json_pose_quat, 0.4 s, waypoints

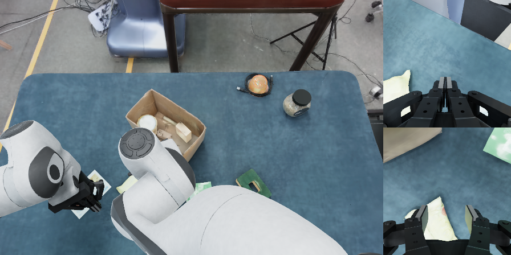R 394 95 105, -2 4 -100, -86 -51 -1, 46. L 310 267 109, -39 -24 -89, -51 86 -1, 1. Camera 247 -25 866, 39 1 -92, 1 -100 0
{"right": {"position": [0.394, 0.095, 0.105], "rotation": [0.012, -0.868, 0.496, 0.016], "gripper": 0.046}, "left": {"position": [0.310, 0.267, 0.109], "rotation": [0.229, 0.259, -0.936, 0.067], "gripper": 0.001}}

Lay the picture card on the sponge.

{"right": {"position": [0.429, 0.251, 0.087], "rotation": [0.001, -0.928, 0.371, 0.005]}, "left": {"position": [0.295, 0.403, 0.093], "rotation": [0.216, 0.404, -0.884, 0.095], "gripper": 0.000}}
